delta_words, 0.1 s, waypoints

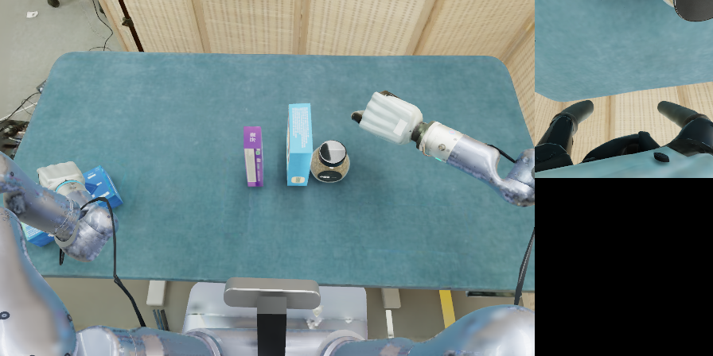R 241 656 482, 22 77 60, -94 0 35, 66, tips 3 90 122, -9 145 136, -17 81 89, -32 82 77, -48 76 69. L -471 800 363, 0 100 1, -54 0 84, 95, tips 15 72 135, 26 157 140, 39 79 103, 47 79 80, 66 76 77. Camera 849, -1 89 46, 100 1 0

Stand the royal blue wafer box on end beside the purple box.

R left 1 open 8t500501499i500498500 L down 1 near 1 tipaway 0 close 45t500500500i500500500
